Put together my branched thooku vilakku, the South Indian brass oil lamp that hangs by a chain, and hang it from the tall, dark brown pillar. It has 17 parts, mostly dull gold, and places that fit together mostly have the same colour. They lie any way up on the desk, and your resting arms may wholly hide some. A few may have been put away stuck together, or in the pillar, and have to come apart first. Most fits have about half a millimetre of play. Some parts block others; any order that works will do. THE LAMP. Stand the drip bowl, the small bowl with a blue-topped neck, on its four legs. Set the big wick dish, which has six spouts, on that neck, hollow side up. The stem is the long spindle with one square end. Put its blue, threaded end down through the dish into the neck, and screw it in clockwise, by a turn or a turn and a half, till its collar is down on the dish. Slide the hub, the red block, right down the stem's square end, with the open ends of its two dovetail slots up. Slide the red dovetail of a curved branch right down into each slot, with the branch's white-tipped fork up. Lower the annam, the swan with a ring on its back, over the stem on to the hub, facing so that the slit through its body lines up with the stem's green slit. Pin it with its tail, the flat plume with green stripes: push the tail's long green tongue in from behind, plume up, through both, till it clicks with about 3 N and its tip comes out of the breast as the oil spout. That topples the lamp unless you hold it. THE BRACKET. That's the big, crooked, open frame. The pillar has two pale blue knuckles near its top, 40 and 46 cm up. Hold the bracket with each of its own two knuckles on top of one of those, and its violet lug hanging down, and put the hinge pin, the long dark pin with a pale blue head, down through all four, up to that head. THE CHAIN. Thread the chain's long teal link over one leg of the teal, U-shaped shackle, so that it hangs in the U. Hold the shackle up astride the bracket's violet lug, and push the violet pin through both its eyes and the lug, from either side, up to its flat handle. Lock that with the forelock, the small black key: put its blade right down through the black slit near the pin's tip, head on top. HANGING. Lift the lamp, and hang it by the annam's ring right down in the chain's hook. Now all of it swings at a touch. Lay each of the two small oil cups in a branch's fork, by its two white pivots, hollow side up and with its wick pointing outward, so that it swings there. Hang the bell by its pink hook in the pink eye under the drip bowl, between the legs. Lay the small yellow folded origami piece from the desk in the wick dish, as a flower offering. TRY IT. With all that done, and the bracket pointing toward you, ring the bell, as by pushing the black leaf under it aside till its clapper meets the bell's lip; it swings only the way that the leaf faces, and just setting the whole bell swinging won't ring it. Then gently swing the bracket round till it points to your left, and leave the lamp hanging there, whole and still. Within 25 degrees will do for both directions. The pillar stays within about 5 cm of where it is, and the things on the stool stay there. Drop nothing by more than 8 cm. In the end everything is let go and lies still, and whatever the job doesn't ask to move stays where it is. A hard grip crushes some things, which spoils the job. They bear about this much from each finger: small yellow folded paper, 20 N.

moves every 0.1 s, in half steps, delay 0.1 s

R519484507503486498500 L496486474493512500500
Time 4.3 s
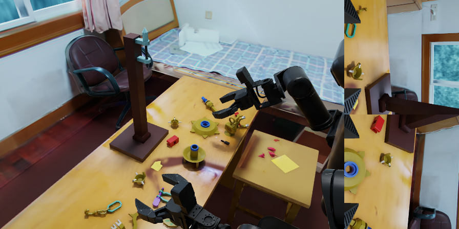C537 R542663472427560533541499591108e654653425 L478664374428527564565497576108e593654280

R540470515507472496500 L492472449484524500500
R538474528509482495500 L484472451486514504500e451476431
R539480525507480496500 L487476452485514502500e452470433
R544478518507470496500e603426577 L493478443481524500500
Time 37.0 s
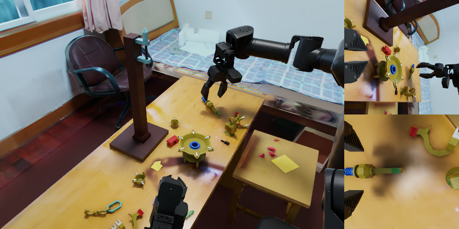C537 R547675512493599515408500460072e626602476 L501651370508537592597519484019e556629251

R500502507
hold
hold
hold
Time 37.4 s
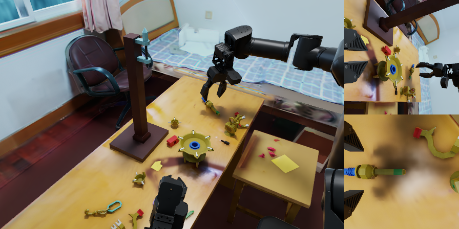C537 R547675513494598517409501459072e625601476 L501651370508537592597519484019e556629251

R498518504498500501481
R495536508498500501481
R500530504499500498485
R499524503499500498492
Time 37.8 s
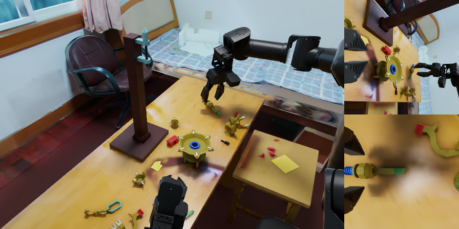C537 R547680513493598516409501458054e623601475 L501651370508537592597519484019e556629251

R497524507
R499526505
R500520504
R501512502
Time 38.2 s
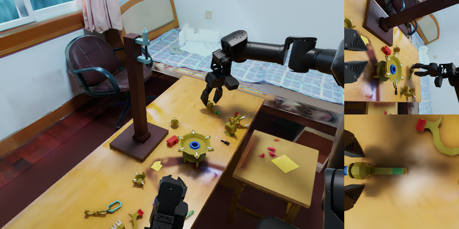C537 R546685514493598516409501458051e620602474 L501651370508537592597519484019e556629251

R499510503
R499514503
R501516502
R501516502
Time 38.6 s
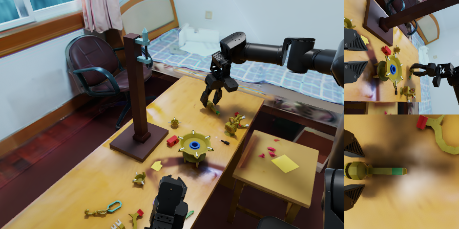C537 R546687515493598516409501458051e619603473 L501651370508537592597519484019e556629251

R501512502
R500506500500500500460
R500500500500500500460
R500500500500500500460
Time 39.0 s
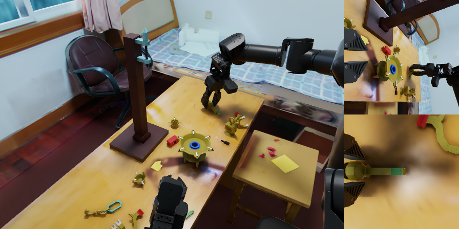C537 R546689515493598516409501458033e618603473 L501651370508537592597519484019e556629251

R501500502500502500468
R501500502500502500468
R500500500500500500468
hold
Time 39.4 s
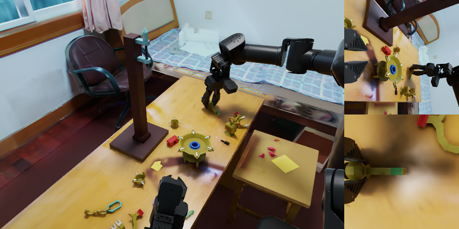C537 R546689515494598516409501459033e619602473 L501651370508537592597519484019e556629251

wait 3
R500462500
R501424497
R490408480489506505490
R482414459477510505490
R479436447473512502490
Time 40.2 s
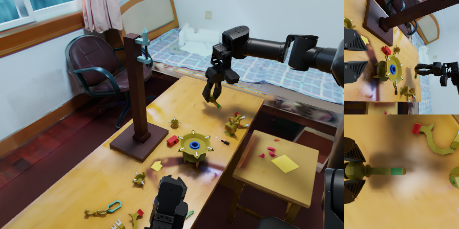C537 R546673510494600507408497462033e620600474 L501651370508537592597519484019e556629251

R476456442471514502490
R484476458479510501490
R487478459479510501490e502490503
R484472444472512501490e505490504
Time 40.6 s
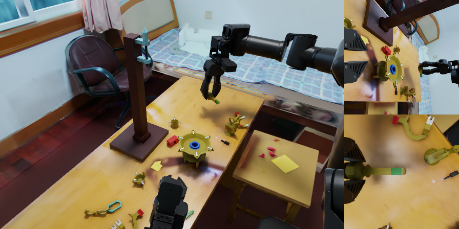C537 R541666499492599489405489471033e619599474 L501651370508537592597519484019e556629251

R493480465483508499490
R490480461481508500490
R487472445472512501490
R488480458479510501490
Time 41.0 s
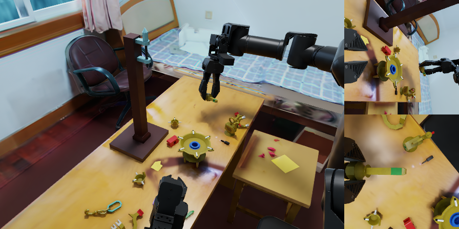C537 R539661488491596472403485481033e619598475 L501651370508537592597519484019e556629251

R489480460479510501490e511486507
R486474446472512501490e514484508
R495482465483508499490
R491484459481508500490
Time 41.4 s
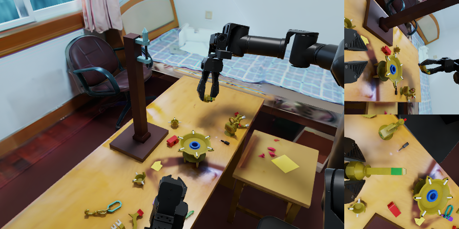C537 R536656479488590459402482490033e621598476 L501651370508537592597519484019e556629251

R484476444472512501490
R489484460479508501490
R491486459479510501490
R483482442471514502490e518496506
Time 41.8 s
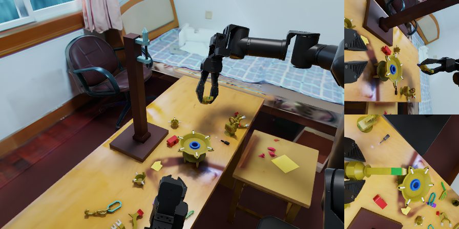C537 R533652469484582445402481501033e623598476 L501651370508537592597519484019e556629251

R491488459479508501490e510490505
R496494463482508497490
R484486444471512499490
R491494459481508500490
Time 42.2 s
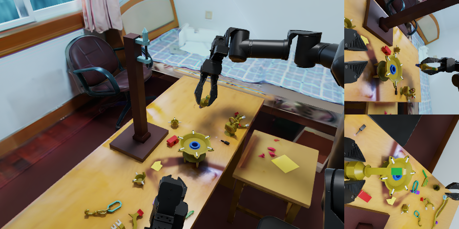C537 R530649458478570432402482512033e626599477 L501651370508537592597519484019e556629251

R492496460481508500490
R484488444471514502490
R493498458478508499490
R494498459480508498490
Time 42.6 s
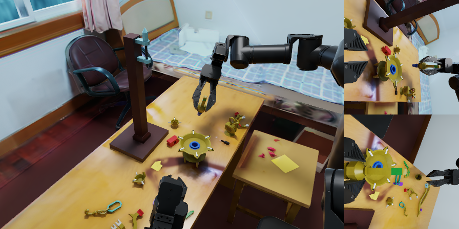C537 R527648448473557423404485523033e629602476 L501651370508537592597519484019e556629251

R482488443471512502490
R493498458479506501490
R494502459480508498490
R482490443471514502490
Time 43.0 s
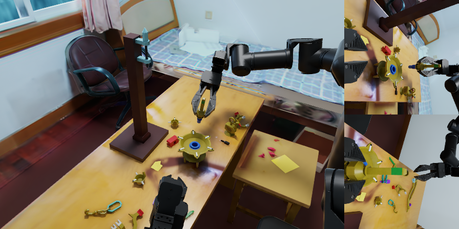C537 R524646438466542416406489533034e631606476 L501651370508537592597519484019e556629251

R495498456479508501490
R497500464483506499490
R489492462478508499490
R491496459480508498490
